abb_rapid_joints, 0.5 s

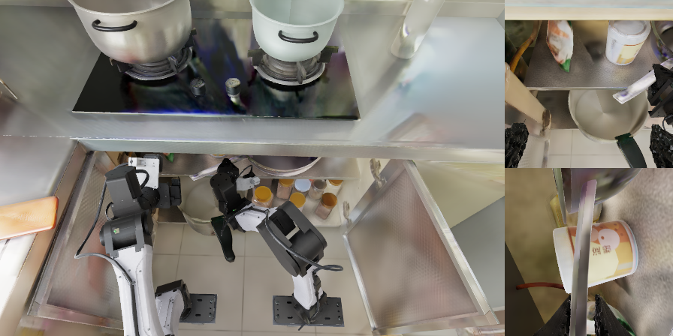R joints 43 109 54 38 34 110, 434 76 401, 97 12 -23, -25 14 -96, 17. L joints 18 52 64 -49 15 11, 275 232 548, 81 -2 -59, -2 -100 0, 94. Camera -102 -16 1218, 54 0 -84, 2 -100 1
T_ROB_R: MoveAbsJ [42.6,108.8,54.1,38.3,33.9,109.6], vmax, fine, tool0;
T_ROB_R: g_MoveTo 17.0;
T_ROB_L: MoveAbsJ [17.8,52.4,64.3,-49.3,15.4,10.7], vmax, fine, tool0;
T_ROB_L: g_MoveTo 94.0;

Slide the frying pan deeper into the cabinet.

T_ROB_R: MoveAbsJ [43.4,120.6,73.7,27.1,46.9,114.0], vmax, fine, tool0;
T_ROB_R: g_MoveTo 0.0;
